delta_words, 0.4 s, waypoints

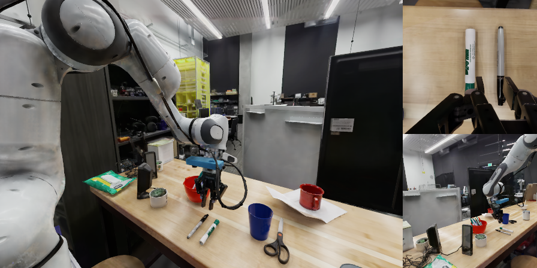R 15 387 540, -16 93 -33, -84 5 55, 30. Camera 473, 0 21 98, 100 2 0

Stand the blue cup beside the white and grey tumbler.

R right 50 up 57 near 13 tipaway 8 ccw 1 tipright 6 open 8
